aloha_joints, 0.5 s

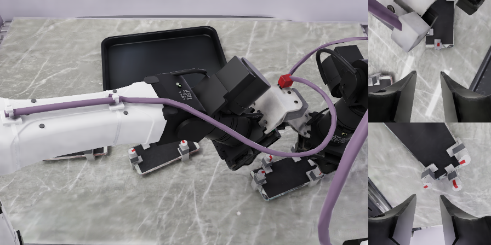R joints 8 78 55 -64 -10 -67, 212 -278 102, 4 18 -98, 97 -25 -1, 37. L joints -64 103 83 -29 3 4, 204 -113 156, 25 -62 -75, -93 -37 0, 36. Camera -116 2 711, 57 0 -82, 0 -100 0
[-1.109, 1.793, 1.453, -0.507, 0.055, 0.067, 0.41, 0.134, 1.355, 0.964, -1.125, -0.171, -1.169, 0.43]

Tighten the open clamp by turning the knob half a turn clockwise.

[-1.109, 1.800, 1.464, -0.517, 0.056, 0.069, 0.41, 0.144, 1.367, 0.863, -0.996, -0.161, -1.161, 0.42]
